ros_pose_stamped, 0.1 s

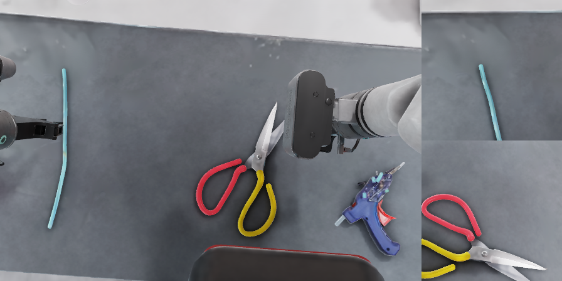R 297 -50 111, 11 34 -94, 99 -3 11, 27. L 280 371 109, 23 -5 -97, -14 -99 1, 25. Camera 143 -3 869, 16 13 -98, 6 -99 -12
right_pose: {position: {x: 0.2969, y: -0.0500, z: 0.1109}, orientation: {x: -0.700, y: -0.691, z: -0.160, w: 0.082}}
right_gripper: {position: 0.0269}
left_pose: {position: {x: 0.2801, y: 0.3710, z: 0.1086}, orientation: {x: 0.991, y: -0.068, z: 0.117, w: 0.015}}
left_gripper: {position: 0.0253}

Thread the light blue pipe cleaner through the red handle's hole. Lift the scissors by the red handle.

right_pose: {position: {x: 0.2850, y: -0.0192, z: 0.1000}, orientation: {x: -0.650, y: -0.740, z: -0.138, w: 0.103}}
right_gripper: {position: 0.0259}
left_pose: {position: {x: 0.2674, y: 0.3751, z: 0.0978}, orientation: {x: 0.996, y: -0.064, z: 0.060, w: 0.005}}
left_gripper: {position: 0.0250}
